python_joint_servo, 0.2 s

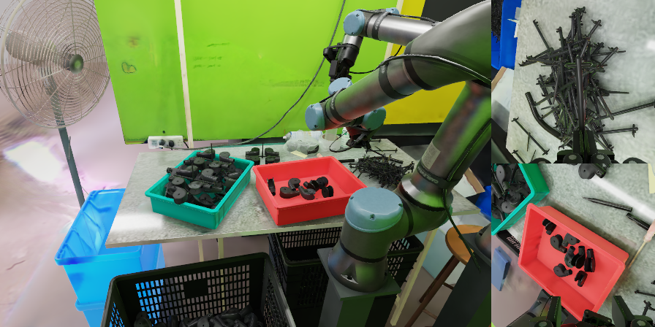R joints -61 -122 -53 -110 125 -9, 567 106 329, -43 40 -81, 41 -71 -57, 48. L joints -78 -79 -137 -47 52 171, 414 16 159, 20 -57 -79, -24 76 -61, 5. Camera -499 608 644, 86 -13 -50, -14 -99 1
right.servo_j([-1.066, -2.128, -0.925, -1.915, 2.179, -0.158])
right.gripper.move(0.048)
left.servo_j([-1.361, -1.383, -2.392, -0.812, 0.912, 2.986])
left.gripper.move(0.005)

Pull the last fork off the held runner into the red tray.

right.servo_j([-1.066, -2.128, -0.926, -1.914, 2.179, -0.157])
left.servo_j([-1.553, -1.515, -2.395, -0.580, 0.988, 2.793])
left.gripper.move(0.000)
